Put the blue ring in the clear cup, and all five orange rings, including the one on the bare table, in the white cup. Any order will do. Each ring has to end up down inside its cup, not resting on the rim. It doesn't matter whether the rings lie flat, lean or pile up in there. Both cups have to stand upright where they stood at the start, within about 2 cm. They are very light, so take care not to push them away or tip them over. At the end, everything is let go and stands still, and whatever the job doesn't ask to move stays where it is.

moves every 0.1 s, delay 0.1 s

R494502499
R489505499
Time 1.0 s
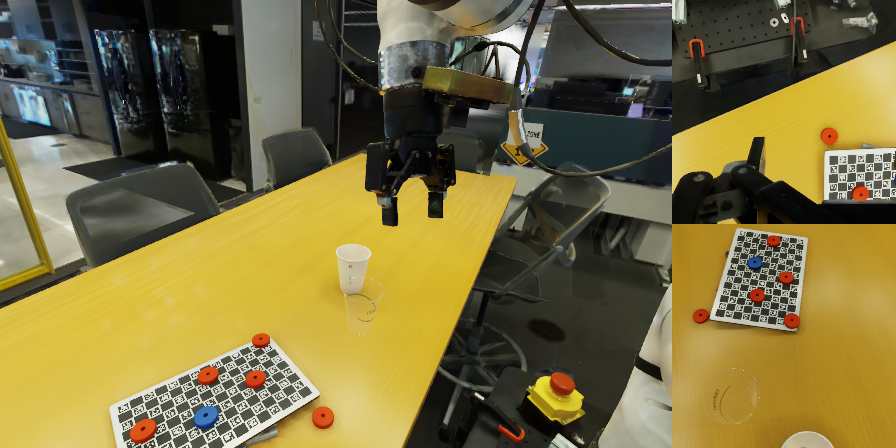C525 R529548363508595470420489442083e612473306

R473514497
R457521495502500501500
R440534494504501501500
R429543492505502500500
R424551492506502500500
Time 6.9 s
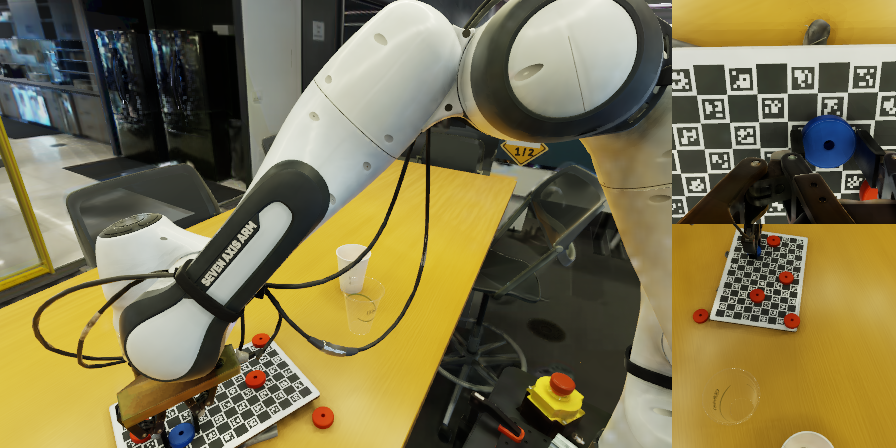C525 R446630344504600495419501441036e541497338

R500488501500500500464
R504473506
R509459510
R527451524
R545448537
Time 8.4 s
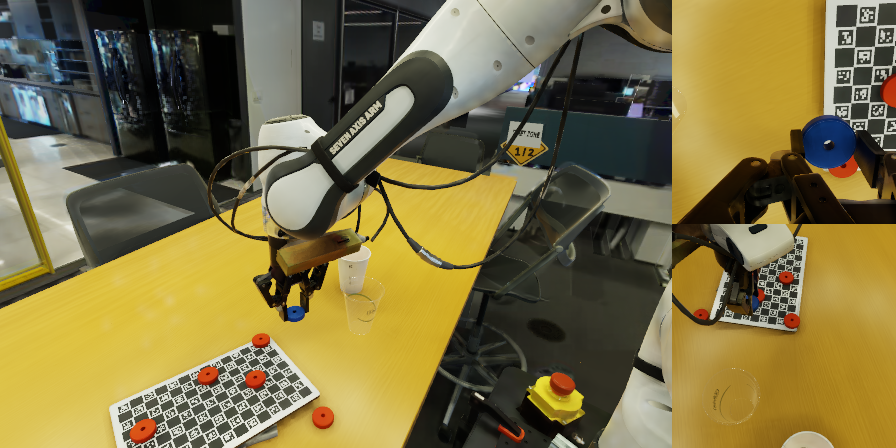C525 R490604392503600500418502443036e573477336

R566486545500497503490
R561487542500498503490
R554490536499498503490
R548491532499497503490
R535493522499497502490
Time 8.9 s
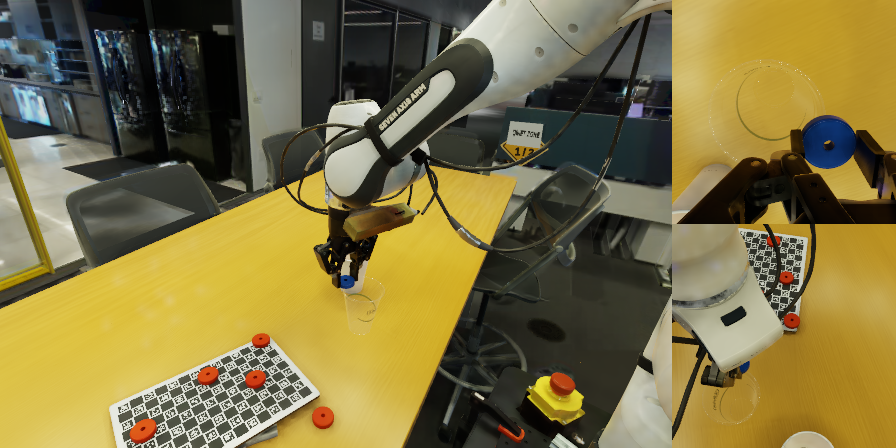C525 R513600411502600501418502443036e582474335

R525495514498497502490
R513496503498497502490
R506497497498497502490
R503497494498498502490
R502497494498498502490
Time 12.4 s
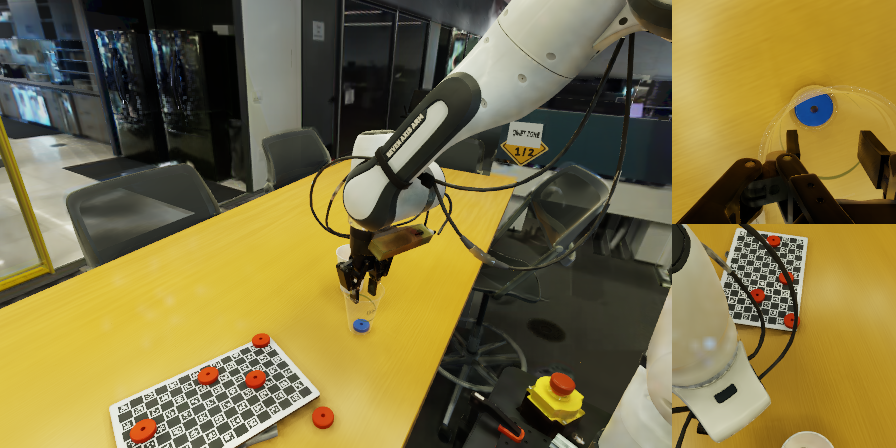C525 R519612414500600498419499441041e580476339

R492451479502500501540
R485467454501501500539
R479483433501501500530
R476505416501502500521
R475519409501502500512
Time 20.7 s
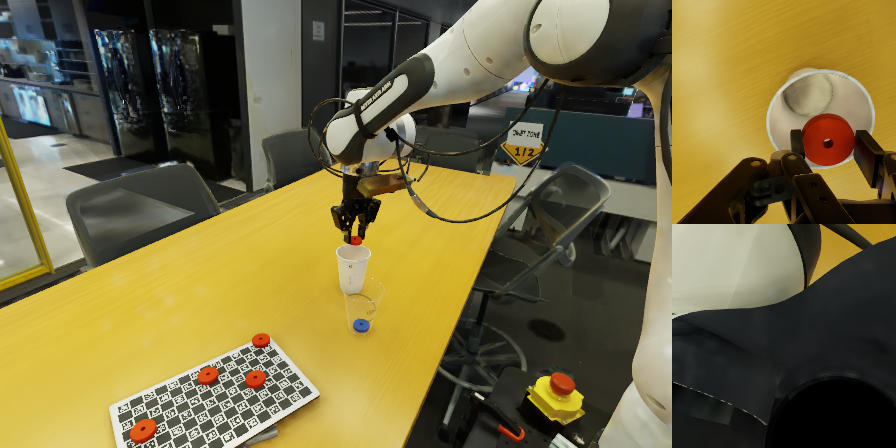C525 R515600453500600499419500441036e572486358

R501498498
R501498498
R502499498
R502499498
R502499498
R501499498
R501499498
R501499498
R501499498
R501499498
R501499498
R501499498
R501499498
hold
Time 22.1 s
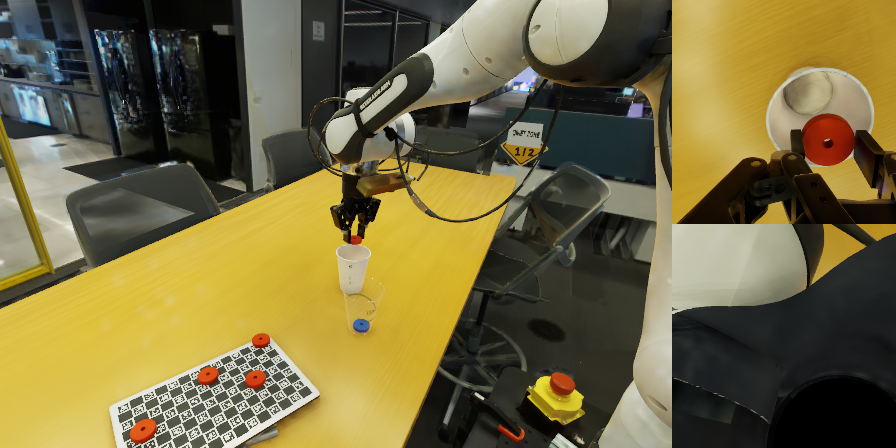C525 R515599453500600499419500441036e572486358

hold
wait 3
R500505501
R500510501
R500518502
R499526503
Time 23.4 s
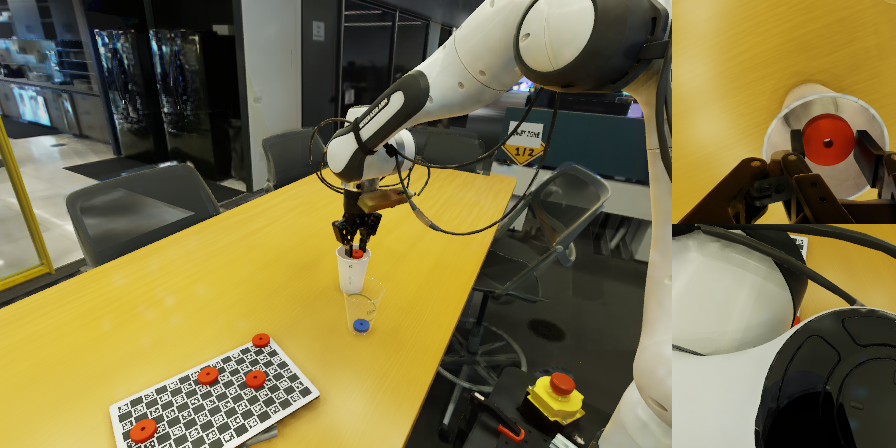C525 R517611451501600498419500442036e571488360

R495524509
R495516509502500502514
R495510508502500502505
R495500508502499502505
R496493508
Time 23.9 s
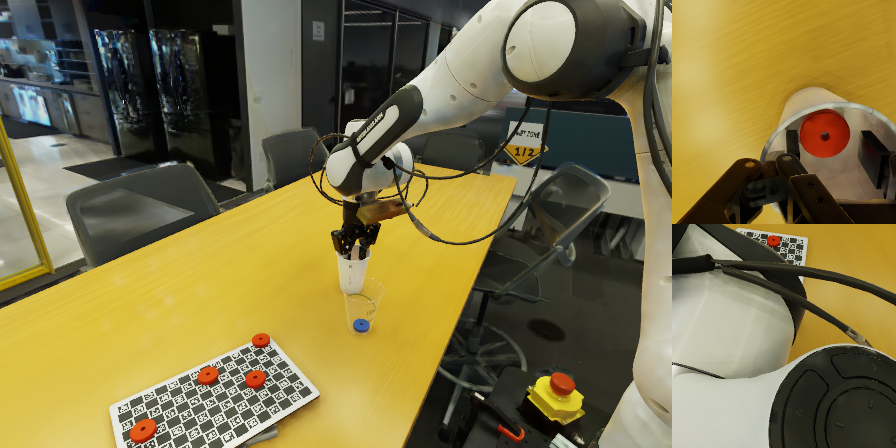C525 R517615451501600498419500442041e570489362

R496478507
R496465507
R490462498501499501540
R483464488500499500540
R467477469499499499539
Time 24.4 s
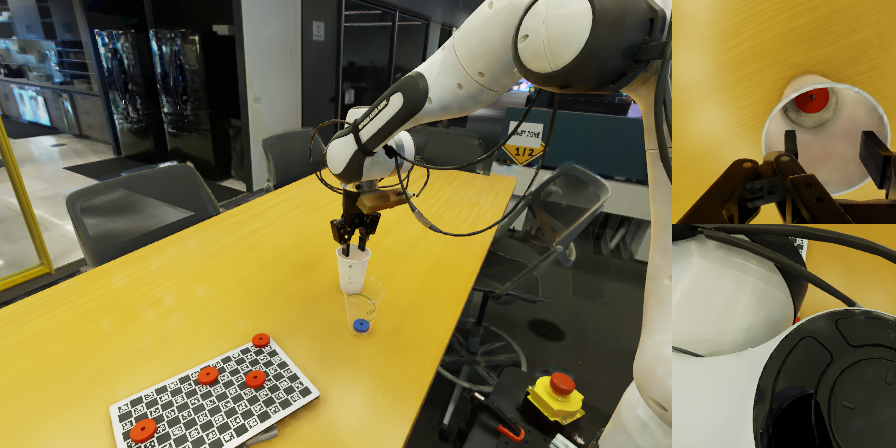C525 R515605451499600500419500441053e570487359

R453490454499500499531
R443502442498501498522
R440509435498501497513
R441514435498501496500
R443517437498501496500
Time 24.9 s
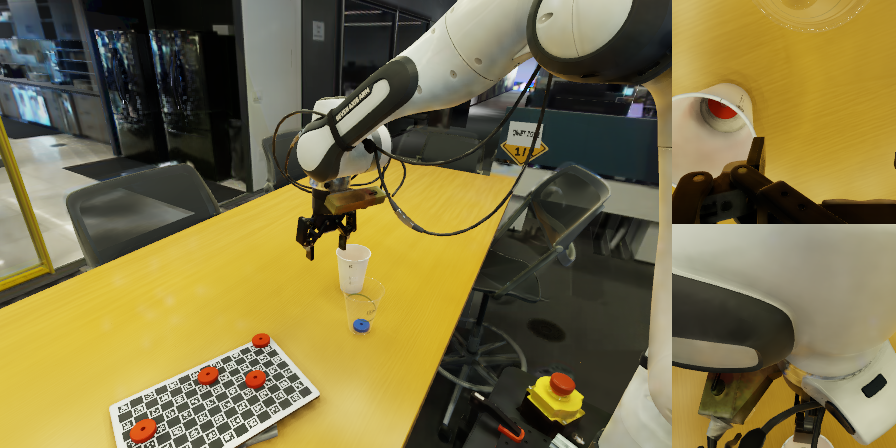C525 R494604430500600497420498441083e567485352

R445522440498501496500
R446528443499501496500
R450537449500501496500
R452543455500501497500
R459546469
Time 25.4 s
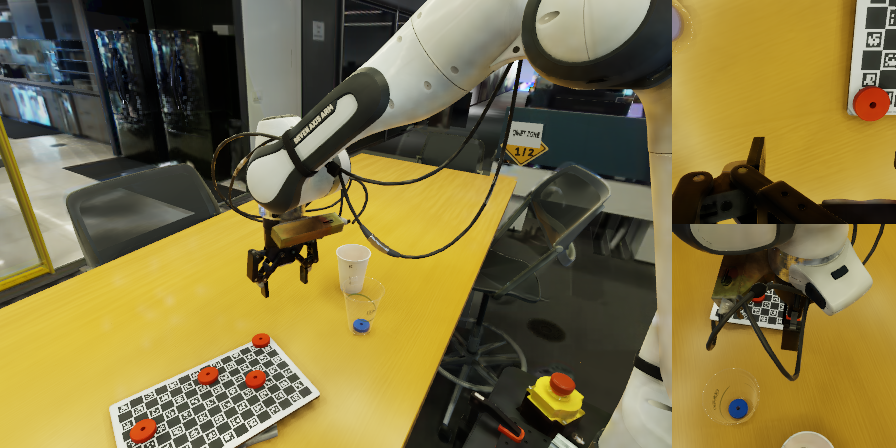C525 R475612404503600493420498440083e559487349

R465548481
R475544495503501500500
R482541502503501500500
R486534507503501500500
R488529508
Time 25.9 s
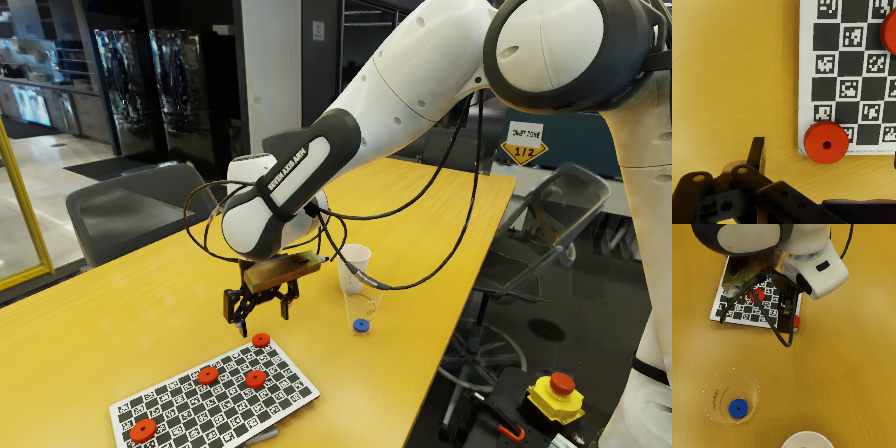C525 R469626396505600492420499441083e552493350

R489522509
R489518508
R489513508
R489510508
R489508508
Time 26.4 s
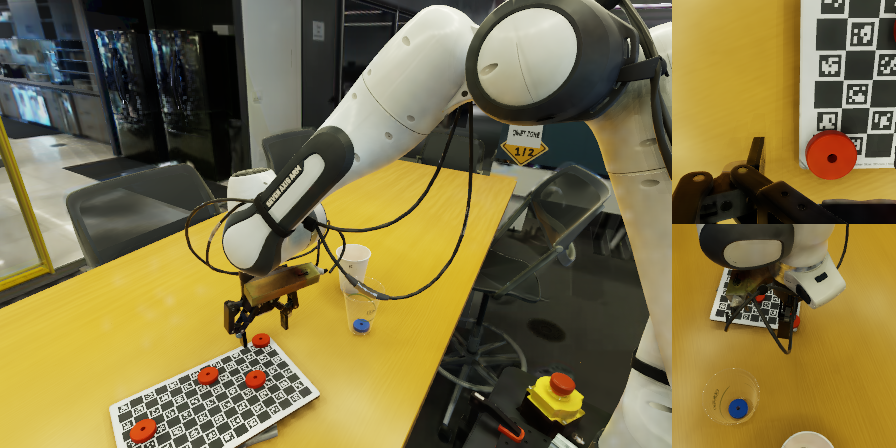C525 R469630396505600492419499441083e549495351

R490508508
R491507507
R494506504
R496504503
R499501501
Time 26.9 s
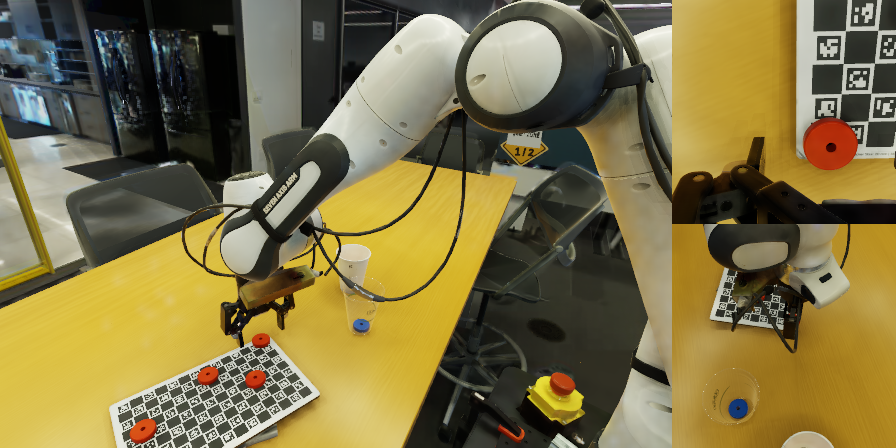C525 R466632398504600495419500441083e548497352

hold
R501498499
R501498499
R502498499
R502498499
R502498499
R502498499
R502498499
R502498499
R502498499
R502498499
R502498499
R502498499
R503499499
R503500499
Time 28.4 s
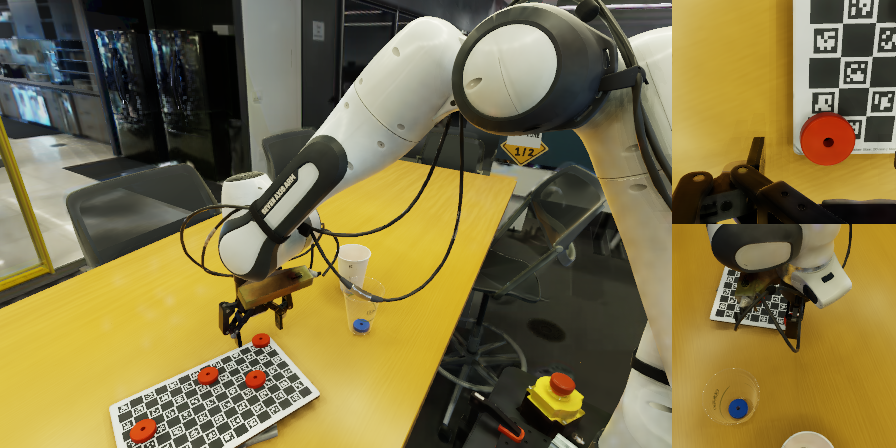C525 R466632398504600495419500441083e548498353

R503500499
R502500499
hold
hold
hold
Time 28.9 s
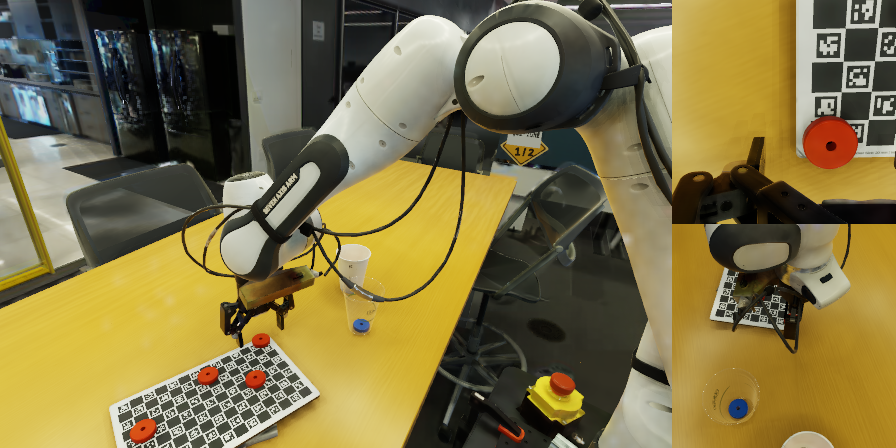C525 R467632398504600495419500441083e548497352

hold
R500500500500500500460
R500500500500500500460
R500500500500500500460
R500500500500500500460
R500500500500500500460
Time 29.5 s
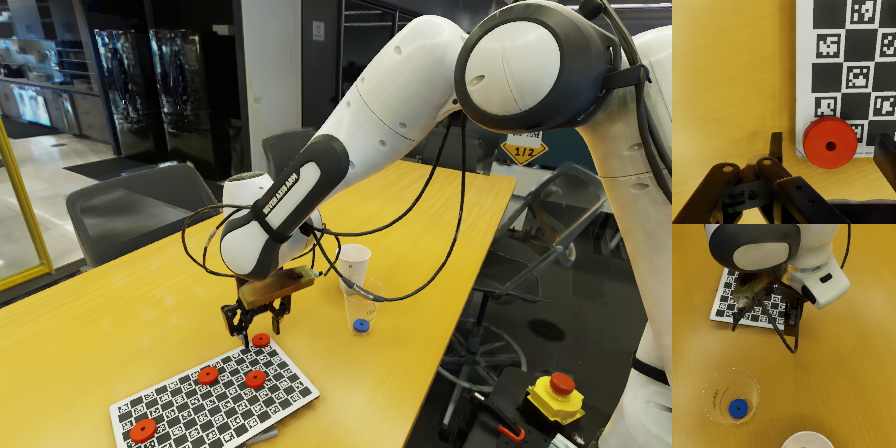C525 R467632398504600495419500441052e548497352

R500500500500500500460
R500500500500500500460
R500500500500500500464
R499495500500500500464
R499488501500500500464
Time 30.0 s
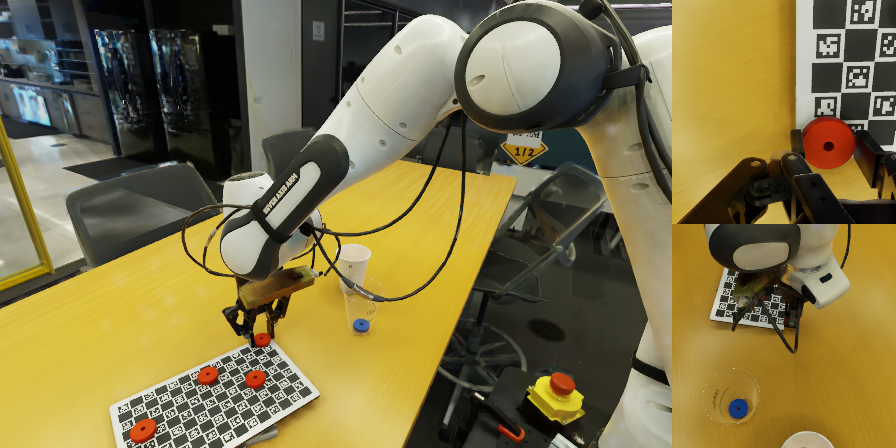C525 R467632398504600495419500441036e549497352

R502472505
R506458509
R520447524
R532443537
R545449549500499501490
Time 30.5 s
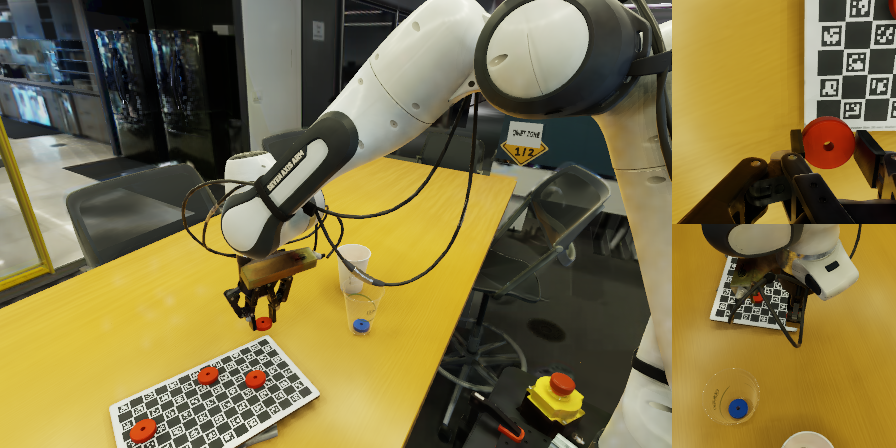C525 R469619403504600496418501442036e554492351

R554457555
R559468557501499502490
R559475556
R558480554500498502490
R556482554500498503490
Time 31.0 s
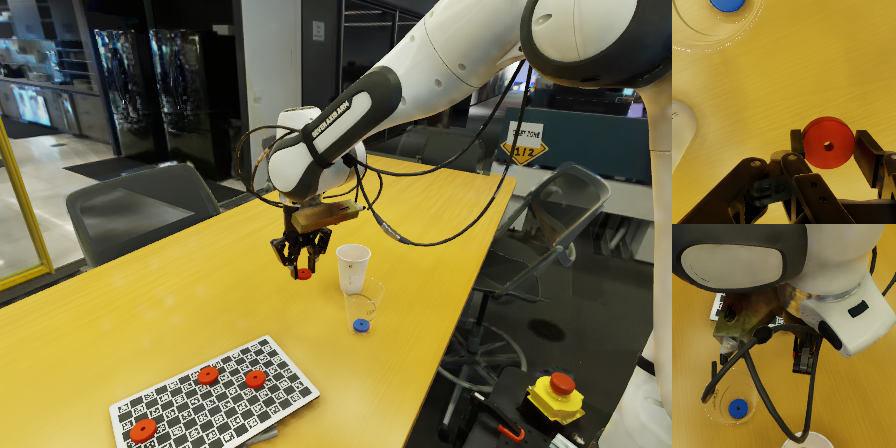C525 R491605428503600499418502443036e565486352

R553484551500498503490
R549486549500498503490
R543489544499498502490
R538491541499498502490
R525493532498498502490
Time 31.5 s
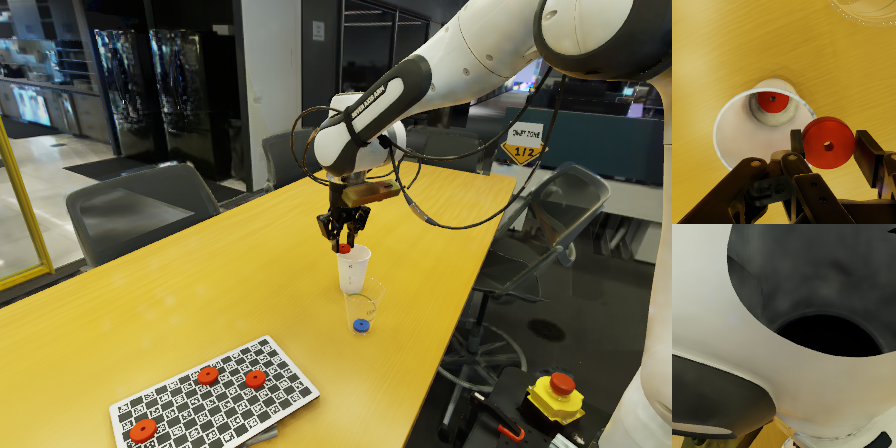C525 R512601447501600501418502443036e572484355

R515495525498498501490
R504497515498498501490
R496499509498498501490
R493501506498498501490
R492502506498498501490
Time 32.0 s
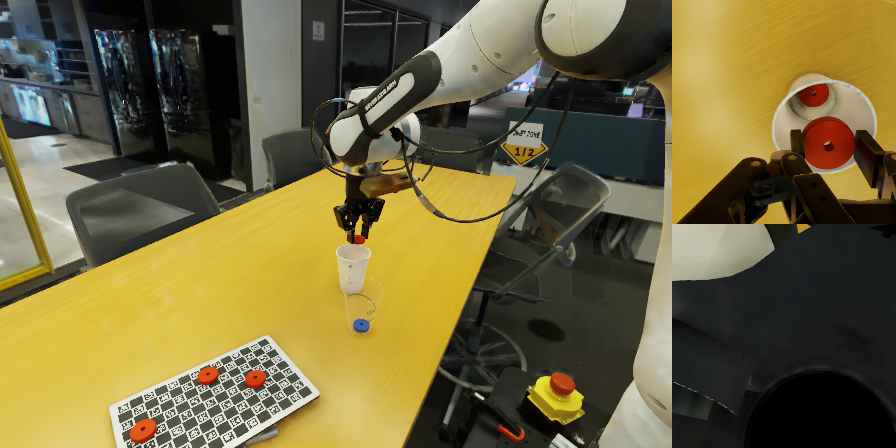C525 R518599452501600501418502443036e573484356

R492502506498498501490
R492502506498498501490
R493503506
R495503505
R497503503
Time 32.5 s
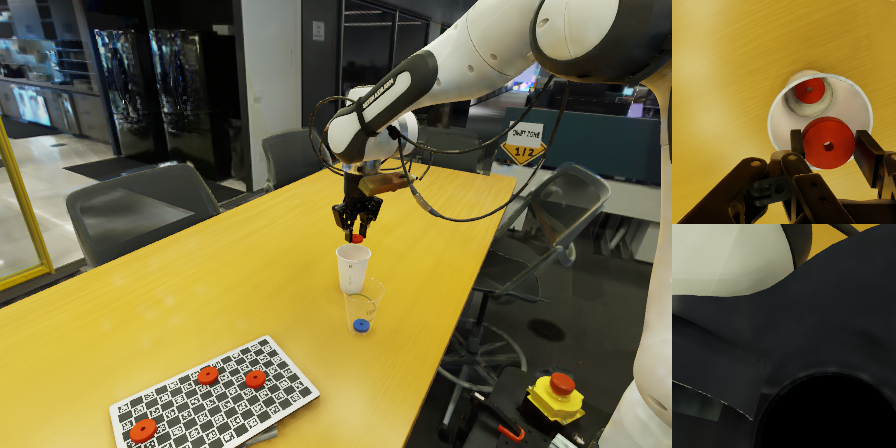C525 R516599453500600500419500442036e573485357

R499502501
hold
R501499499
R501498499
R501498499
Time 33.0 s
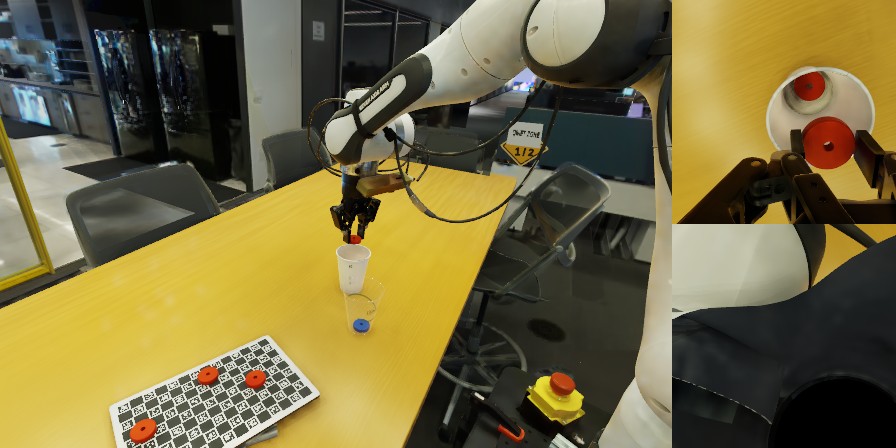C525 R515599453500600500419500441036e572486358

R501498499
R501498498
R501499498
R501499498
R501499498
R501499498
R501499498
R501499498
R501499498
R501499498
R501500498
R501500498
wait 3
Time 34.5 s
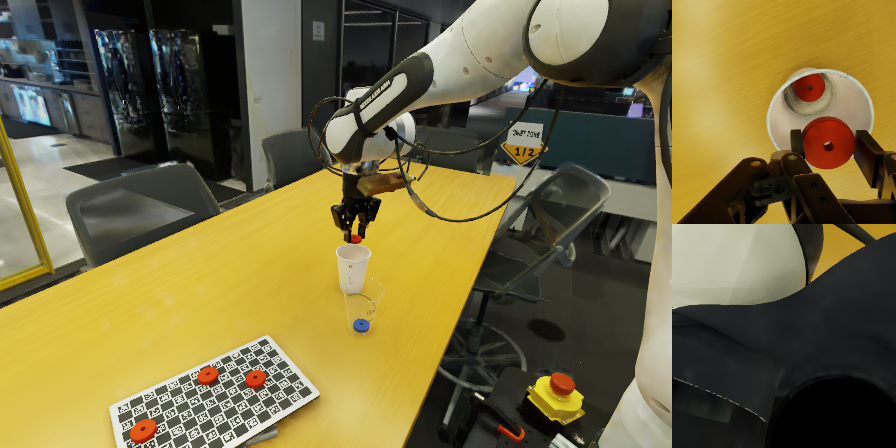C525 R516599453500600499419500441036e572486358

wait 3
R500505501
R500509501
R499518502
R498525503
R497533505
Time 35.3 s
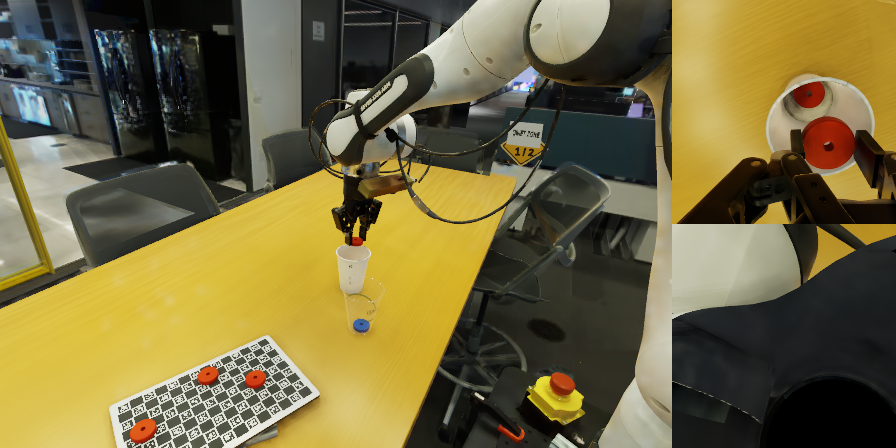C525 R517601451501600498419500441036e572486358

R496538507
R496539507
R495537508
R495530508
R495524508
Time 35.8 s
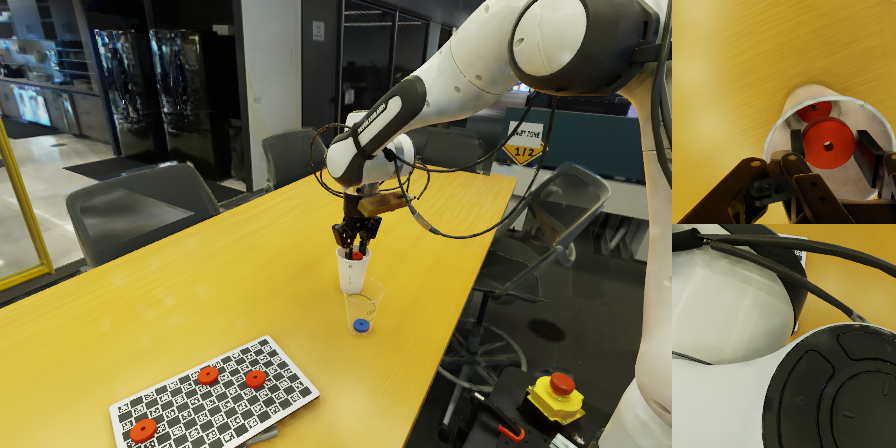C525 R517612451501600498419500442036e570489361

R494516508502499502514
R495510508502499502505
R495501507502499502505
R495494507
R495481506
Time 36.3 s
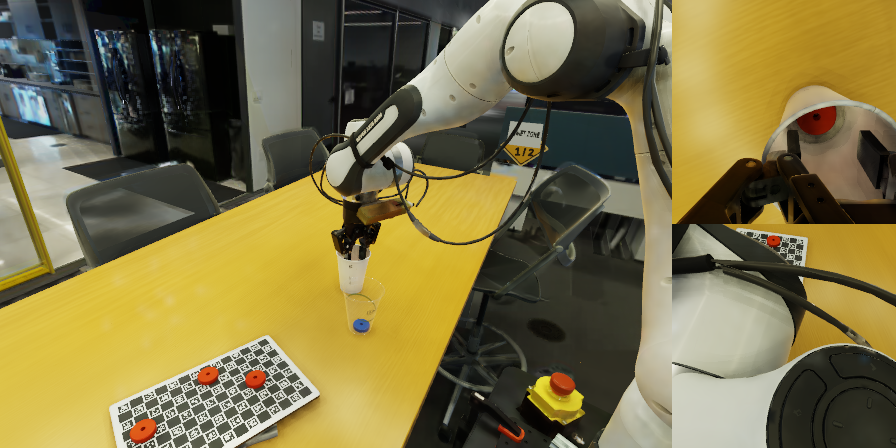C525 R517615451501600499419500442041e569489361

R496467506
R492464497
R488465487
R477478467499499499540
R468490450499500499540
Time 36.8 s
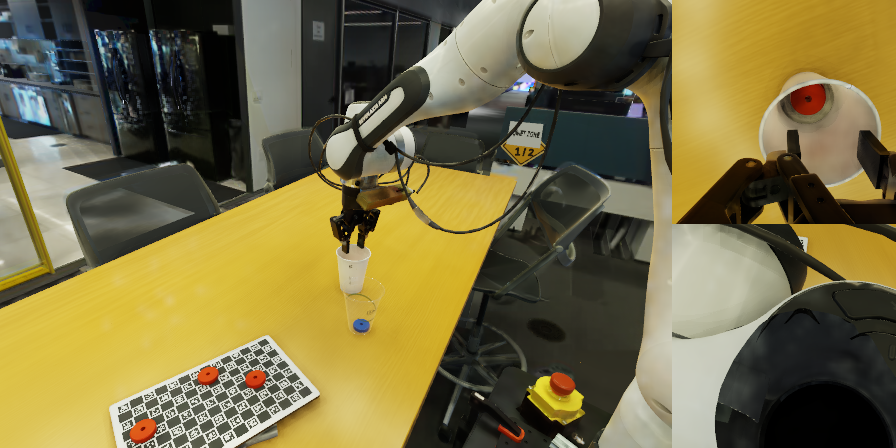C525 R514604450499600501419500441044e571486357

R462502435498501498540
R460507428498501498531
R461509428499501497522
R462510431500501497513
R464510436
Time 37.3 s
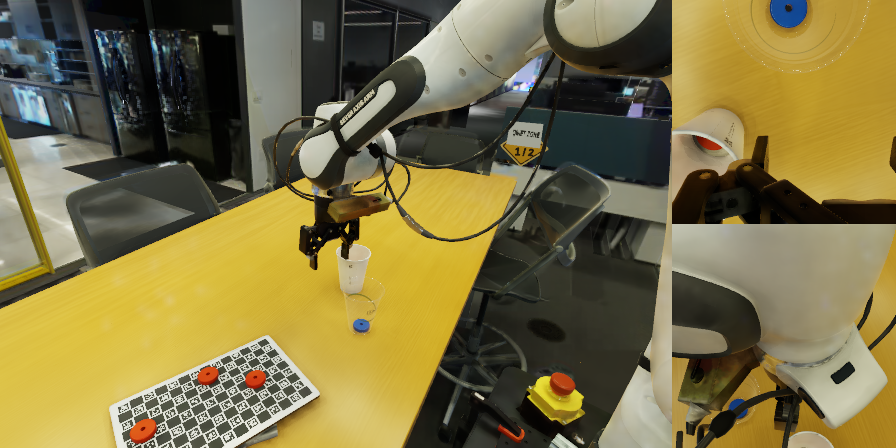C525 R498605423501600495420498440084e569483349

R466511441501501498500
R464513440
R462515439501501498500
R459519436
R457522435
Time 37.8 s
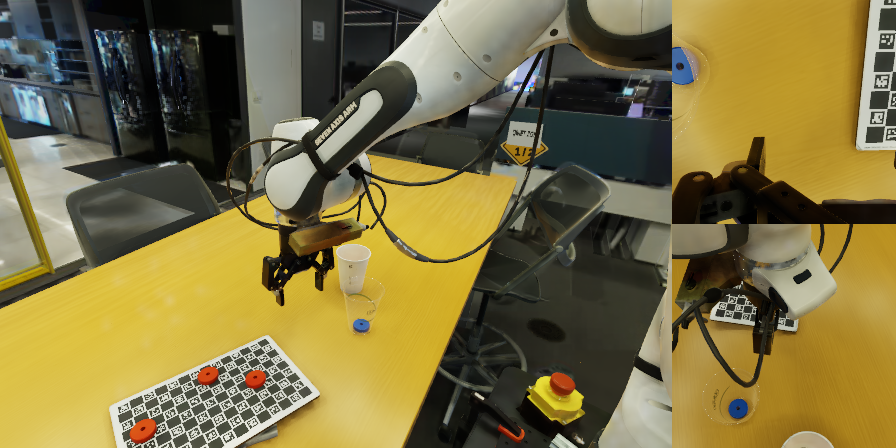C525 R484610396504600493420499440083e565482343

R459527441
R462531447
R469534461
R474536472
R481536486
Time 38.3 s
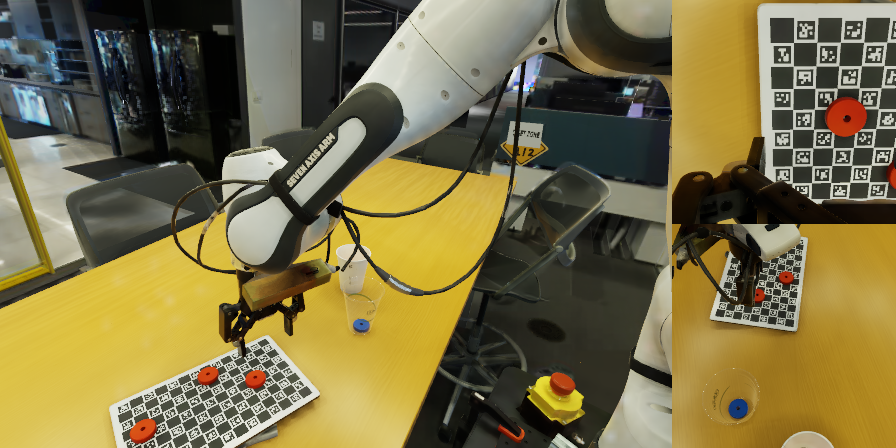C525 R473618373505600493420500440083e559484340

R485535494
R489531500
R490527503
R491521504
R491517504
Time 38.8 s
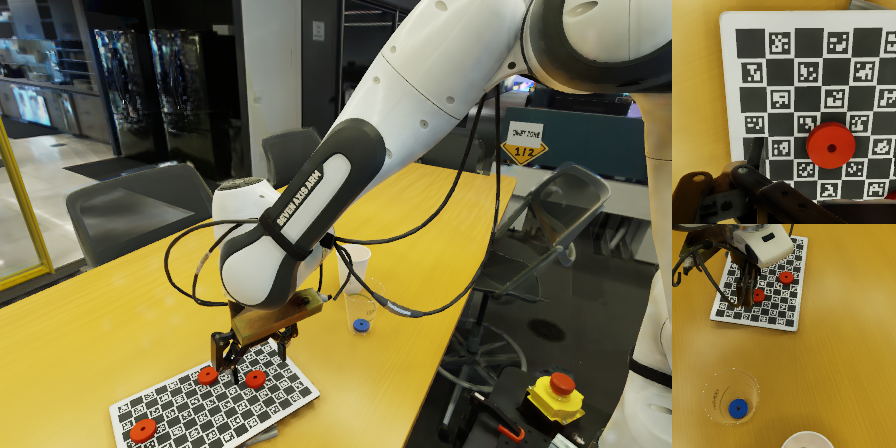C525 R471628371505600493420500441083e554487341

R491512505
R491509505
R491507505
R491507505
R491507505
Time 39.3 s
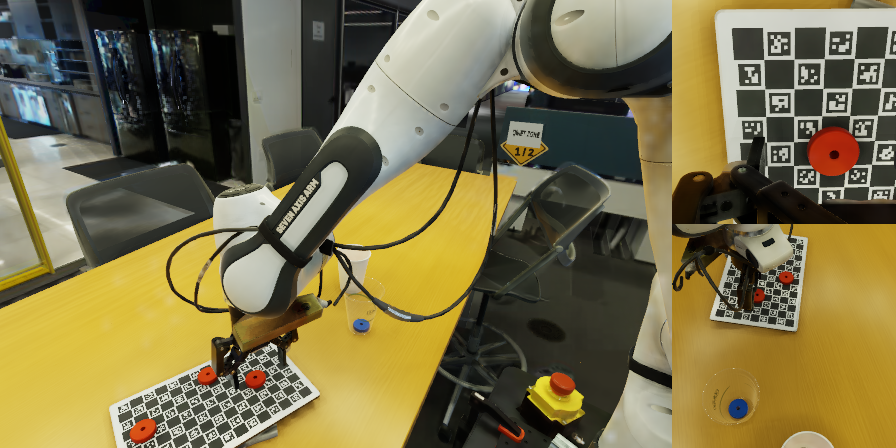C525 R471629371505600494419500441083e553488342

R492506504
R493505503
R494503501
R496501500
hold
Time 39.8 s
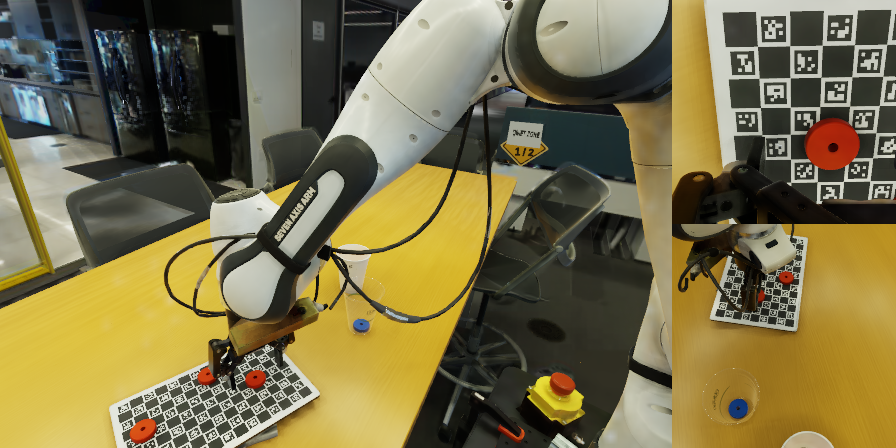C525 R469631372504600495419500441083e552489342

hold
R502498500
R502499500
R502499500
R502499500
R502499500
R502499500
R502499500
R502499500
R502499500
R502499500
R502499500
R502499500
R502499500
R502499500
R502499500499500500460
R502498500499500500460
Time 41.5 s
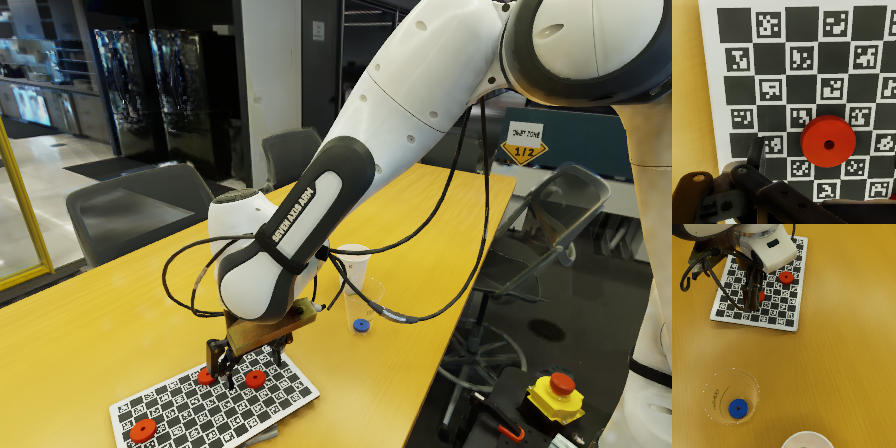C525 R469631372504600495419500441080e551490343

R502499499499500500460
R501499498499500500460
R501499497499500500460
R501498497499500500460
R501498498499500500460
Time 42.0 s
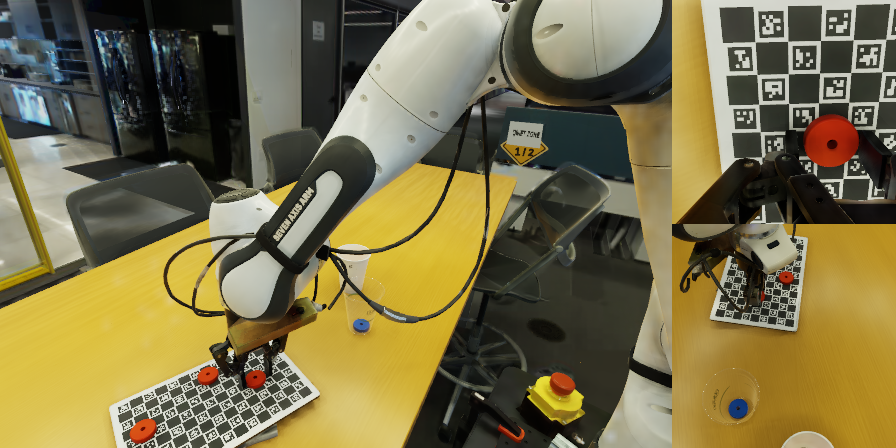C525 R469631372504600495419500441036e551490343

R501499499499500500464
R500493499500500500464
R499487500500500500464
R502472507
R505459515
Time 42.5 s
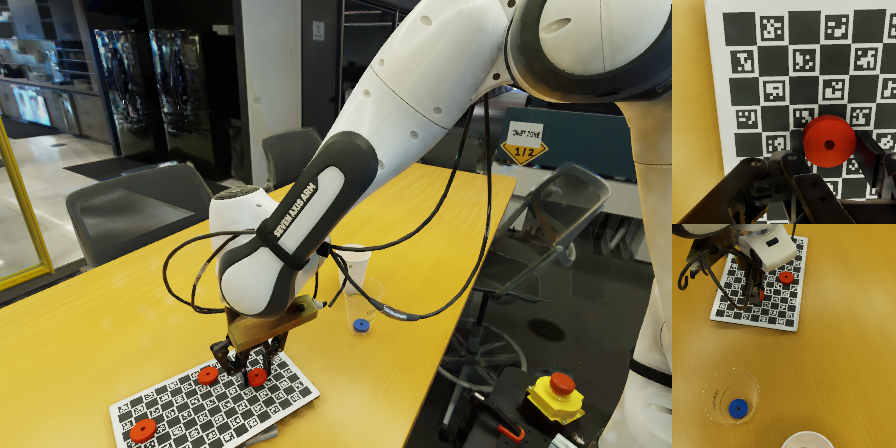C525 R469628372504600495419500442036e554488342

R517453535
R527452553
R537459567
R542467575501500501490
R544475577502499502490
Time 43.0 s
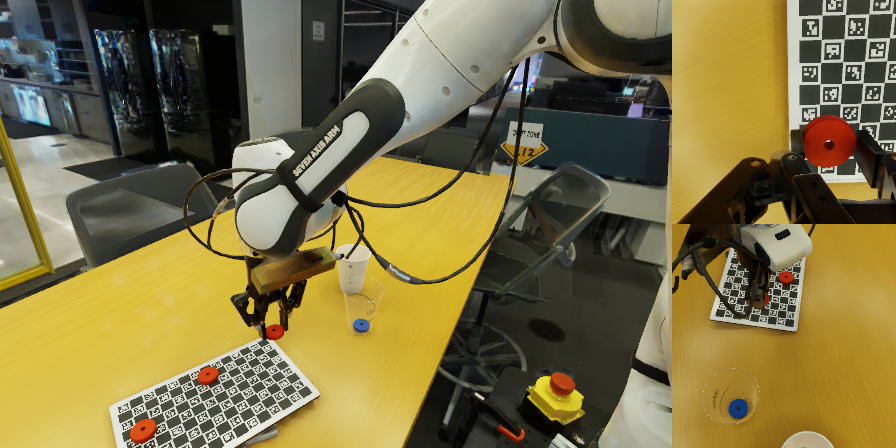C525 R479611390504600495419500442036e563482342

R543480576502499502490
R542484574502499502490
R541485574502499502490
R538485575502499502490
R537486576502499502490
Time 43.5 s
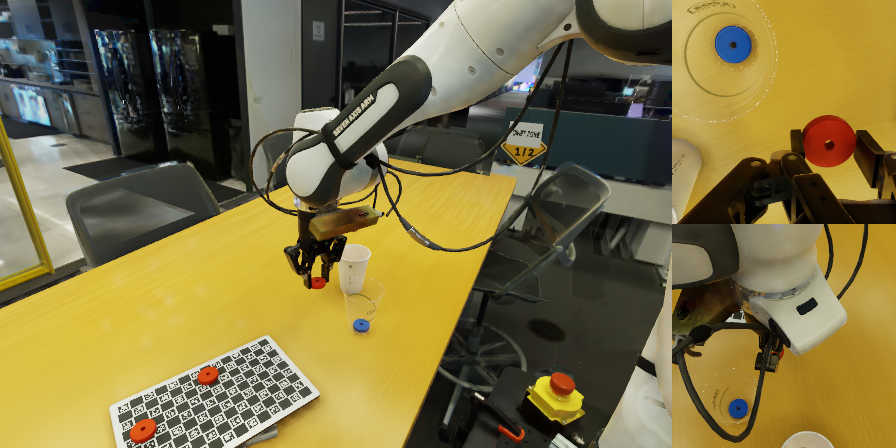C525 R498605419501600498419500442036e571481346

R535487574
R533490573
R528494569
R524498566501499500490
R515503554
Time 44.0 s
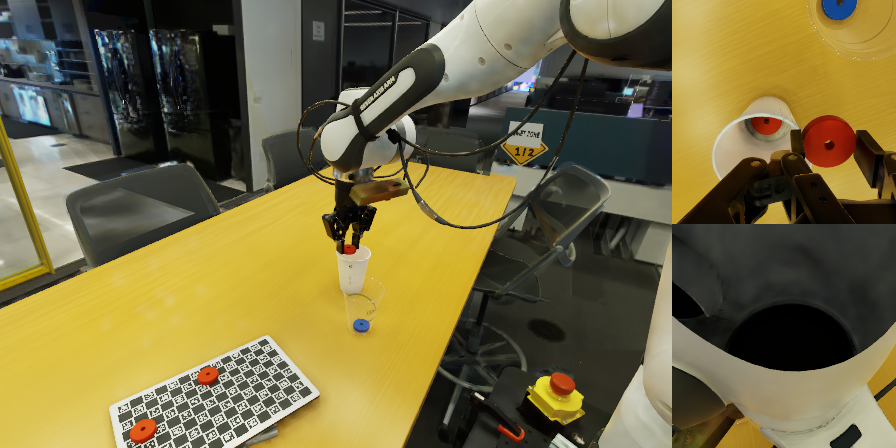C525 R514598442500600499419499442036e574482351

R509505542
R500507528
R495507519
R493506514
R494506512
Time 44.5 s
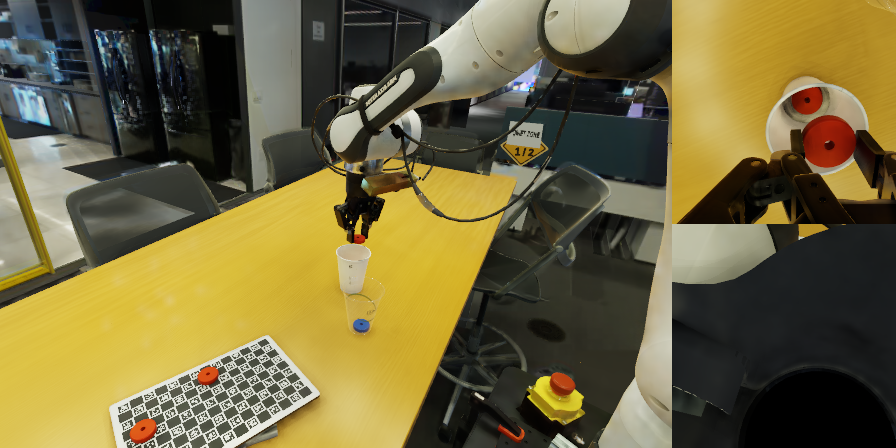C525 R517598450500600500419499442036e573484356

R494505511
R495505509
R497505507
R498503504
hold
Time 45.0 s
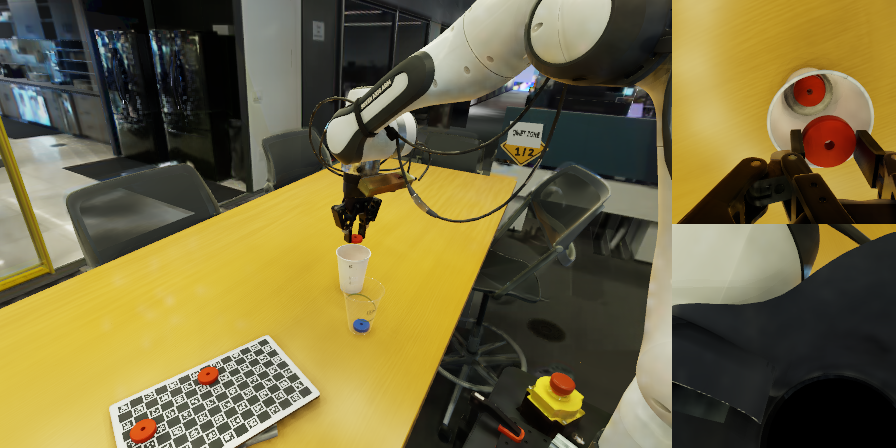C525 R516600453500600500419500441036e572486357

hold
R501498498
R501498498
R501498498
R501498498
R501498498
R501498498
R501498498
R501498498
R501499498
R501499498
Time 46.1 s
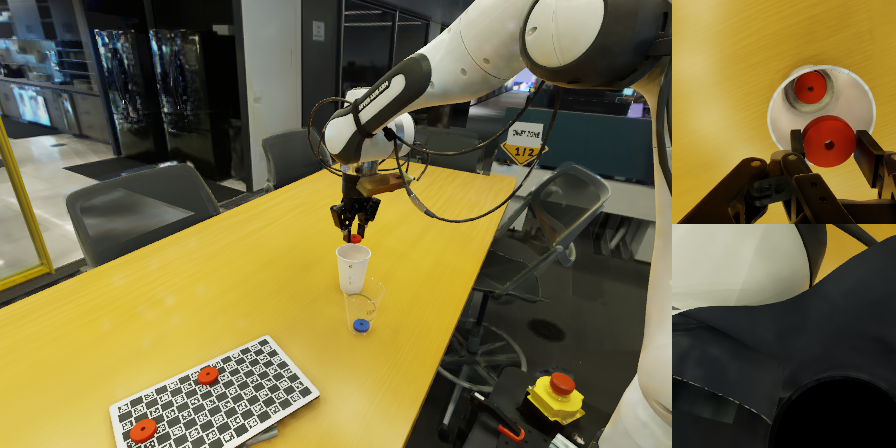C525 R515599454500600500419500441036e571486358

R501500498
R501500498
R501501498
R501501498
hold
hold
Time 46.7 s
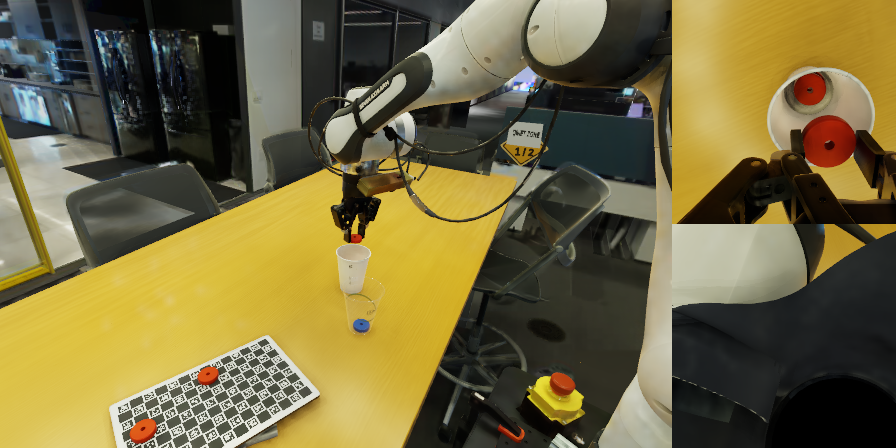C525 R516599453500600500419500441036e572486358

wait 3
R499505501
R500509501
R499518501
R499525502
R498533504
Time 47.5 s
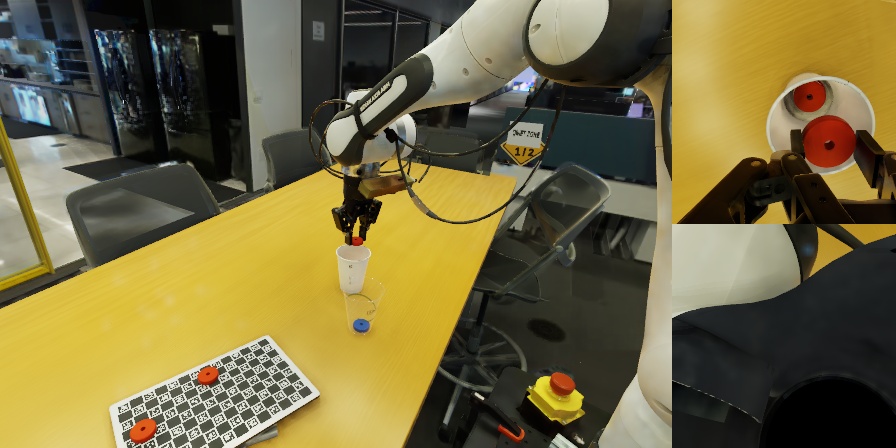C525 R517601452501600499419500441036e571486358

R497538506
R496538507
R495537507
R495530508
R495524508
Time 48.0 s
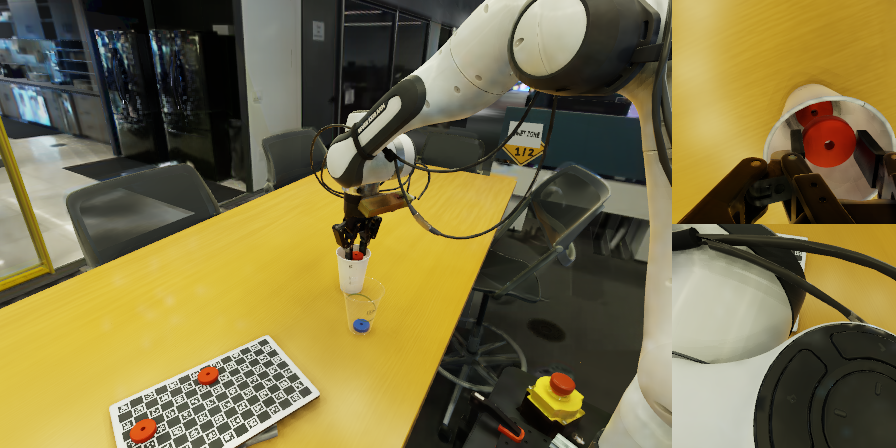C525 R517612451501600499419500442036e569488360

R494516508501500501514
R494510507501500501505
R494501507501499501505
R495493507
R495479507
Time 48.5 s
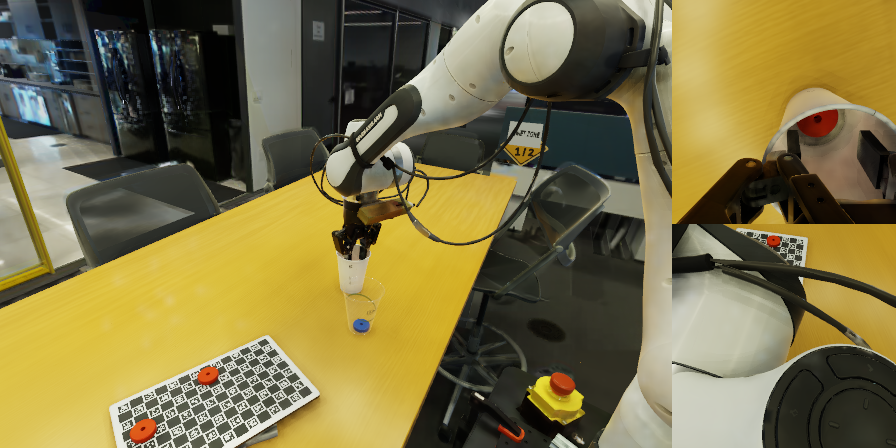C525 R517615451501600499419500442041e569489361

R495465507
R488463496501499501540
R482466486500499500540
R467480466499500499539
R455493451499501499531
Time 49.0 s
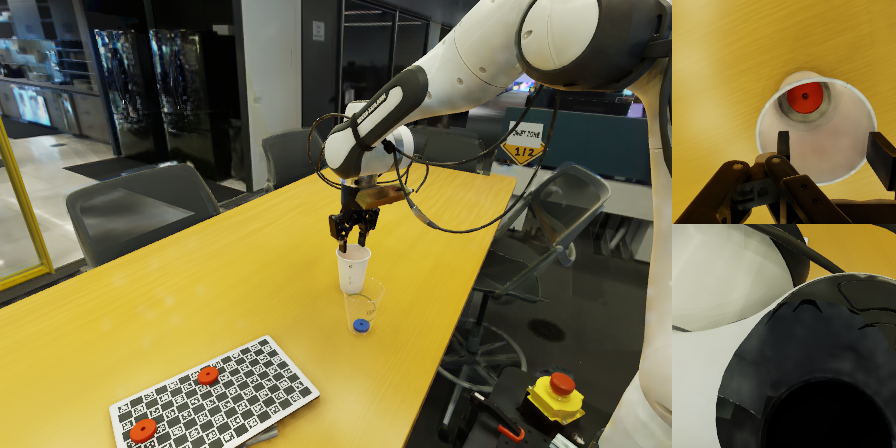C525 R512603450499600500420499440061e570486357

R446503439498501498522
R444509435499501498513
R444511435499501497500
R445511437500502497500
R445512439500502497500
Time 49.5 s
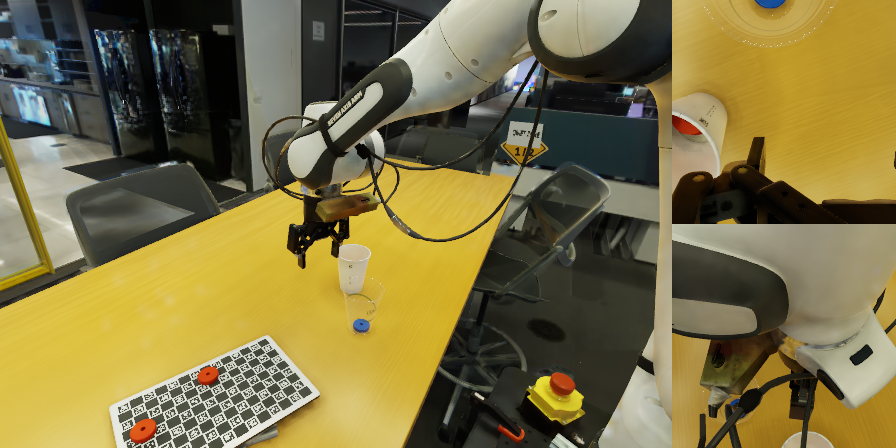C525 R490606424500600496420497440083e565485350

R444514441500502497500
R443517442500501497500
R442521443500501496500
R440525445500502496500
R437527446501502497500
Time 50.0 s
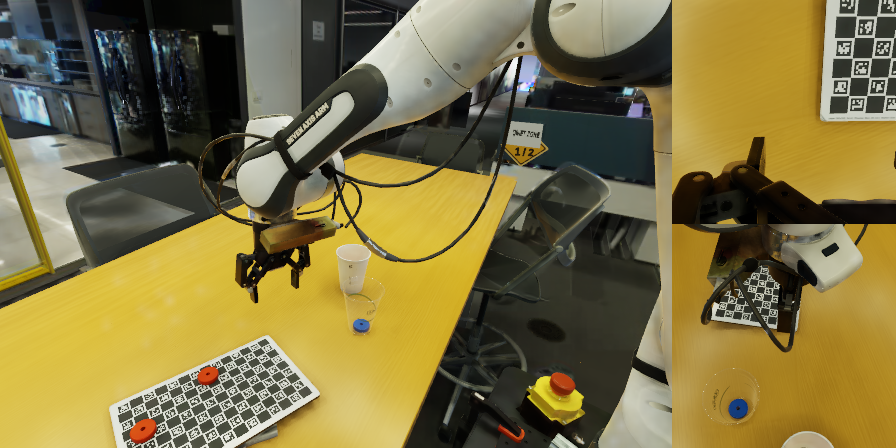C525 R470609397502600494420497440083e558487345

R438531451501502497500
R440534455502502498500
R449536466
R456537475
R467537487
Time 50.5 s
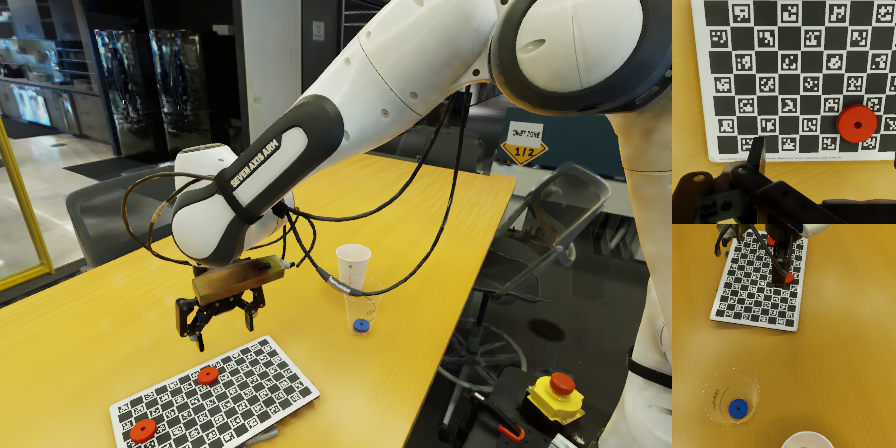C525 R453619376504600493420499440083e548493343

R475536496
R482533503
R486530506
R488524507
R489519507
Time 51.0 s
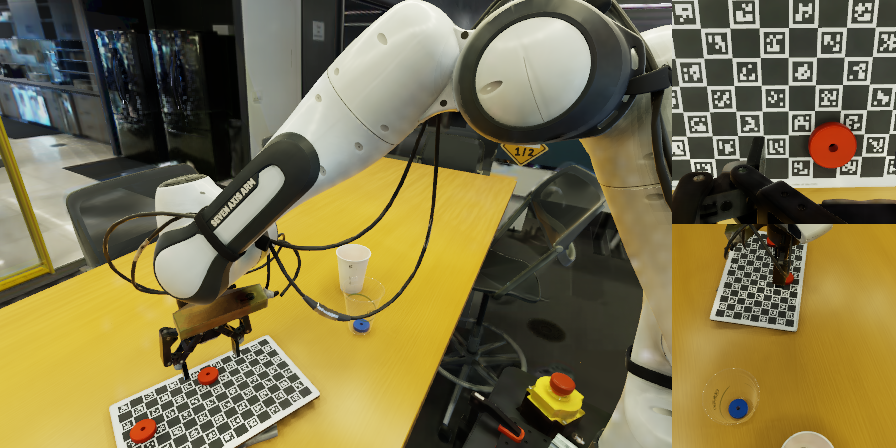C525 R449628373504600493420499441083e542498343

R489514506
R489510506
R490508506
R490508506
R490508506
